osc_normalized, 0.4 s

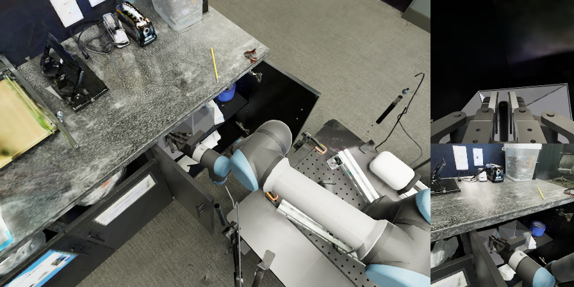R 781 280 194, 96 26 -10, 23 -95 -23, 9. Camera 225 490 1231, 34 -29 -89, -64 -77 0

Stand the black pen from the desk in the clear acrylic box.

[0.015, 0.021, -0.028, -0.061, 0.013, 0.033, 1.00]
